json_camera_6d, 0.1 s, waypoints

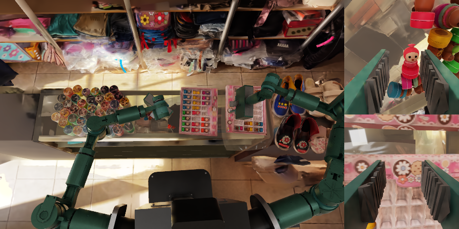R 318 -35 1237, -20 16 97, 6 -98 18, 34. L -75 -18 1297, -5 16 98, -80 -60 6, 29. Camera 1272, -1 -30 -95
{"right": {"position": [0.318, -0.035, 1.237], "rotation": [-0.977, -0.097, -0.190, 0.064, -0.982, 0.176], "gripper": 0.034}, "left": {"position": [-0.075, -0.018, 1.297], "rotation": [-0.603, 0.781, -0.163, -0.796, -0.602, 0.059], "gripper": 0.029}}

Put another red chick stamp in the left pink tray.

{"right": {"position": [0.318, -0.035, 1.238], "rotation": [-0.977, -0.099, -0.189, 0.066, -0.982, 0.177], "gripper": 0.035}, "left": {"position": [-0.075, -0.017, 1.300], "rotation": [-0.607, 0.778, -0.164, -0.793, -0.607, 0.055], "gripper": 0.030}}
